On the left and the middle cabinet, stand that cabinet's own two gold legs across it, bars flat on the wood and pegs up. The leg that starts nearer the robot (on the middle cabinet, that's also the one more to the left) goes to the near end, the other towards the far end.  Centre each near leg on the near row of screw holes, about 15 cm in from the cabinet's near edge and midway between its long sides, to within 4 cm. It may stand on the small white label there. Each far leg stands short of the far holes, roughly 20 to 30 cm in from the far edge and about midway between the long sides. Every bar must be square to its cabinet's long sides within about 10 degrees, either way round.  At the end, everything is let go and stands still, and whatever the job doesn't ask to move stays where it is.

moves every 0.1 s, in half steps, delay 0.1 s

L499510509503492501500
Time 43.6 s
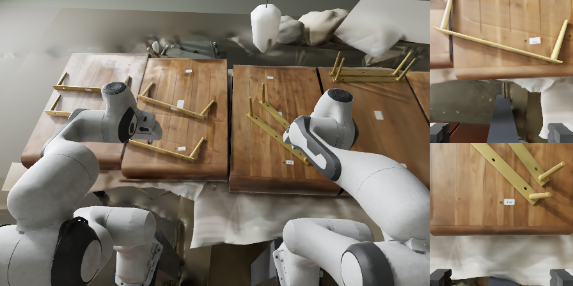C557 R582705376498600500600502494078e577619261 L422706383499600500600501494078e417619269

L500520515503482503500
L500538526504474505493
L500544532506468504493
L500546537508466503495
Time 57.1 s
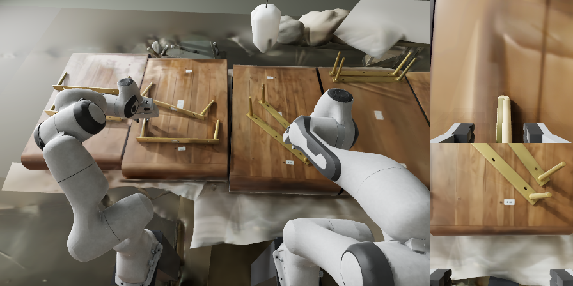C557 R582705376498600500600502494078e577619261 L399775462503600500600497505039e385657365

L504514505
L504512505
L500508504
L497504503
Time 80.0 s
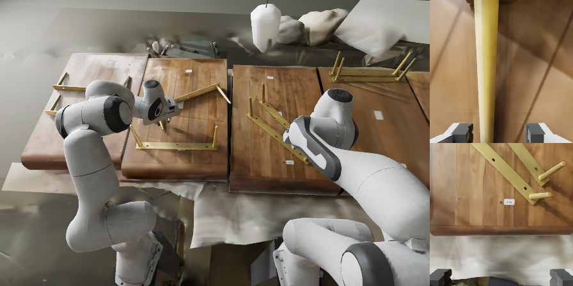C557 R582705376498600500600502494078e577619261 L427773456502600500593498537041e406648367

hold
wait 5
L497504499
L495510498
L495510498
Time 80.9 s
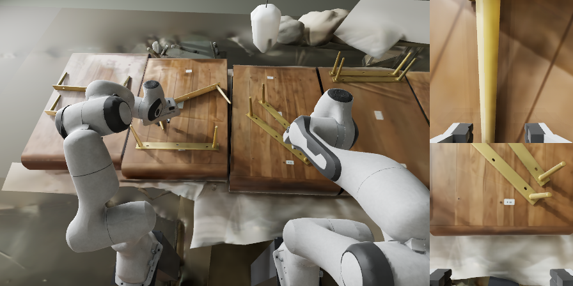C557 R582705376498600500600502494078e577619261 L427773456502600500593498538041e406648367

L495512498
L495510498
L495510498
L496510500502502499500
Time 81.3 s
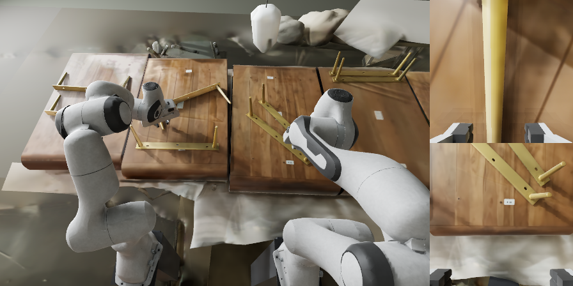C557 R582705376498600500600502494078e577619261 L426775455501600500593498538041e406649367

L495512498
L495510498
L497508499
L501506502
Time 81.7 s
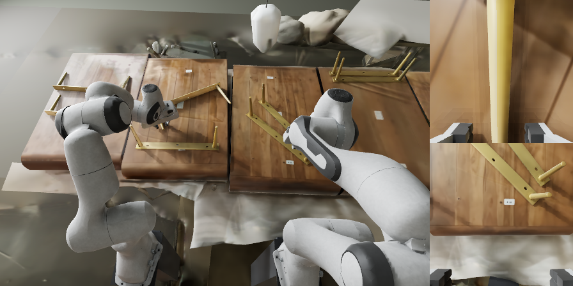C557 R582705376498600500600502494078e577619261 L425777454502600501593498537041e405649368

L501506502
L501508502
L499508503
L500508504
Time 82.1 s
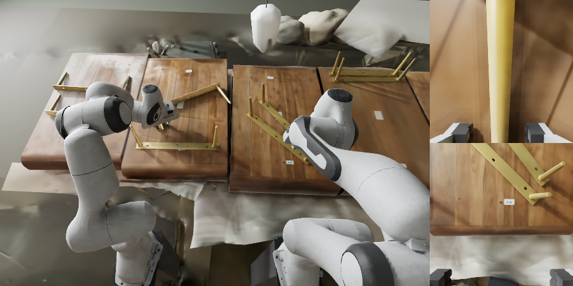C557 R582705376498600500600502494078e577619261 L425778454502600501593498537041e405650368

L501506504
L501506504
L501506502500500500460
L501506502500500500460
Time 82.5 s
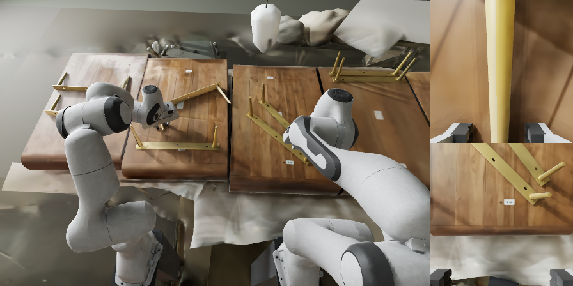C557 R582705376498600500600502494078e577619261 L425778455502600501593498537034e405650368

L501500502498500501473
L498500501498500501486
L498500501498500501486
L500500500500500500486
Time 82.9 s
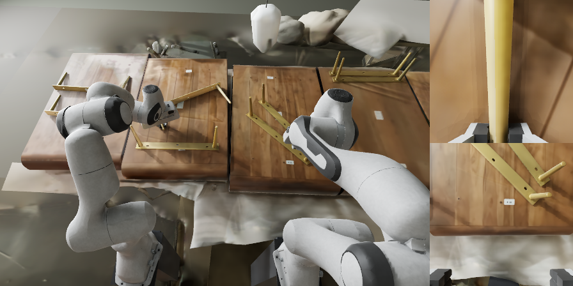C557 R582705376498600500600502494078e577619261 L425778455502600501593498537014e405650368

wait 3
L499476503499500498490
L496452506500500496490
L493430514499500492490
L490428517497500493490
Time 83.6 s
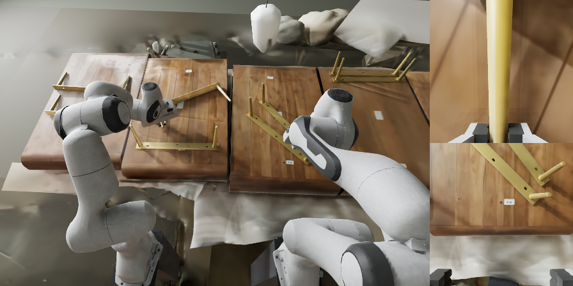C557 R582705376498600500600502494078e577619261 L425772456503600501593497537014e405648367

L489442522493500492490
L489446526490500491490
L487450531490498491490
L486454534490498491490
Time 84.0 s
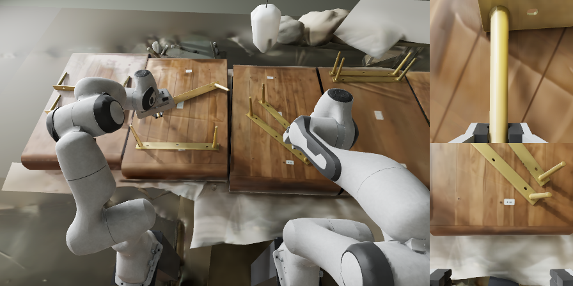C557 R582705376498600500600502494078e577619261 L422761460508600496592494538014e402645364

L486466536490500491490
L485468538490500491490
L486472540493498492490
L487476538493498494490
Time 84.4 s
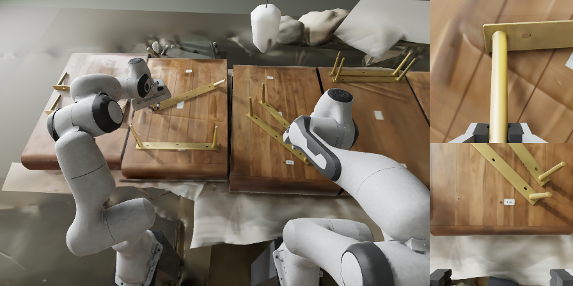C557 R582705376498600500600502494078e577619261 L418754467513599489591492540014e400649366

L488482535493500494490
L489484537493500494490
L489486537495498493490
L488488535496498495490
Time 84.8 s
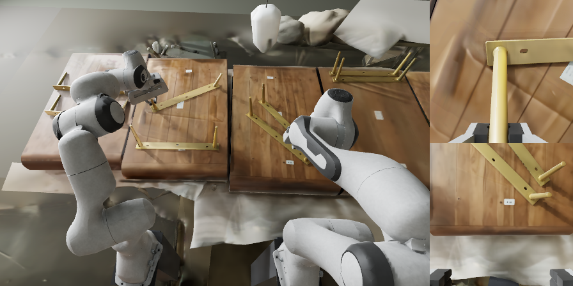C557 R582705376498600500600502494078e577619261 L415751473517597485590491542014e399655370

L496492523
L497494520
L497494520
L496494523499500498490
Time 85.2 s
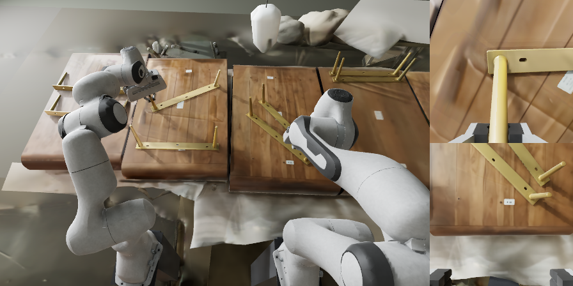C557 R582705376498600500600502494078e577619261 L413750478518597483590491543014e399660373

L498496516
L499496513
L500496515501500497490
L497496519
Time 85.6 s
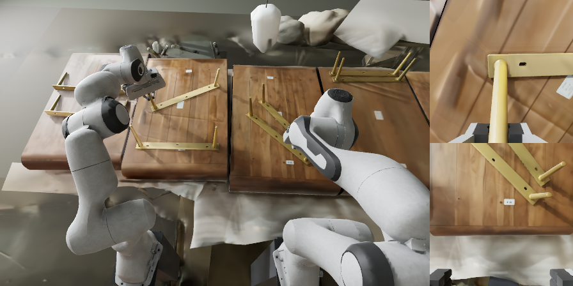C557 R582705376498600500600502494078e577619261 L412750480518597482590491543014e400664374

L497498519
L500498511
L503498507500500500516
L504498505500498500516
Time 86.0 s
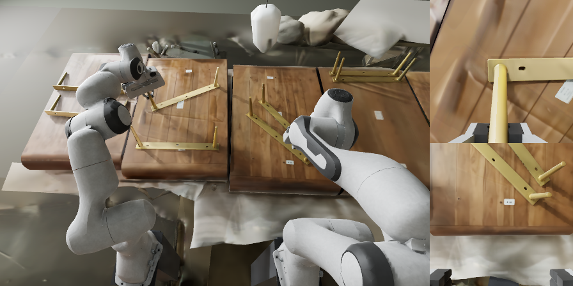C557 R582705376498600500600502494078e577619261 L411750482519597482590490543014e400667376

L504498505500498500516
hold
hold
hold
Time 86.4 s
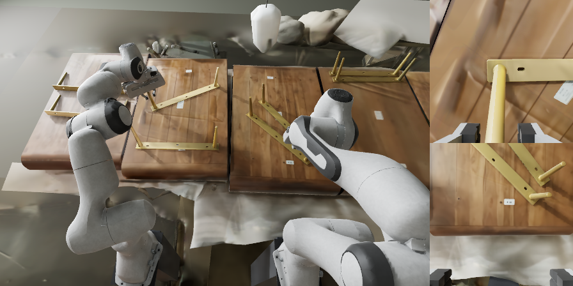C557 R582705376498600500600502494078e577619261 L411750482519597482589491544029e400666375

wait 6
L498500501512500504500
L499500503523498510500
L497500497532496515500
L497500493533496517500
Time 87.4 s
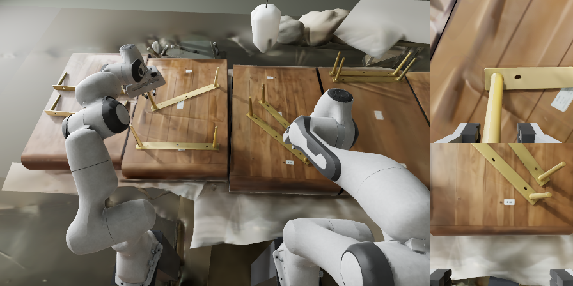C557 R582705376498600500600502494078e577619261 L411750484515599493589489544029e400662373

L497502497535496518500
L497502497533496519500
L497500497533496519500
L497498497535496518500
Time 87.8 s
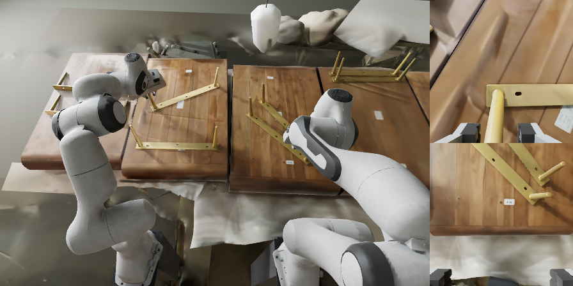C557 R582705376498600500600502494078e577619261 L411749485501598521590490543029e402650368

L497500497537496517500
L497500497535494518500
L496500500533494517500
L498498501533496517500
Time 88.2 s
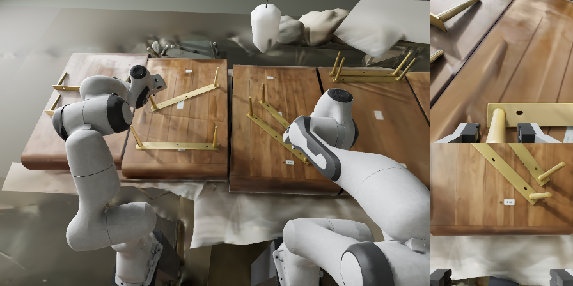C557 R582705376498600500600502494078e577619261 L410749485489589544590490543029e409647366

L497498497527498513500
L499498496521498509500
L497500499510498504470
L497502499503498503470
